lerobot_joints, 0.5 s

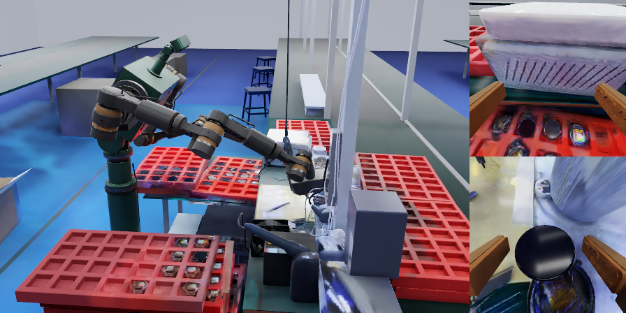R joints 18 78 142 22 -8 51 -114, 707 -210 94, 22 60 -77, 97 -6 23, 56. L joints -92 -90 111 -142 30 44 -19, 427 426 97, 93 0 -36, 0 -100 2, 72. Camera 564 -1775 810, -10 93 -34, 99 10 0
{"right_j1.pos": 17.6, "right_j2.pos": 77.8, "right_j3.pos": 141.6, "right_j4.pos": 22.1, "right_j5.pos": -7.7, "right_j6.pos": 50.8, "right_j7.pos": -113.7, "right_grip.pos": 78, "left_j1.pos": -91.8, "left_j2.pos": -90.3, "left_j3.pos": 110.6, "left_j4.pos": -141.7, "left_j5.pos": 29.7, "left_j6.pos": 43.6, "left_j7.pos": -19.1, "left_grip.pos": 100}

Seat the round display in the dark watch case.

{"right_j1.pos": 17.6, "right_j2.pos": 77.8, "right_j3.pos": 141.6, "right_j4.pos": 22.1, "right_j5.pos": -7.7, "right_j6.pos": 50.8, "right_j7.pos": -113.7, "right_grip.pos": 64, "left_j1.pos": -91.8, "left_j2.pos": -90.3, "left_j3.pos": 110.6, "left_j4.pos": -141.7, "left_j5.pos": 29.7, "left_j6.pos": 43.6, "left_j7.pos": -19.1, "left_grip.pos": 100}
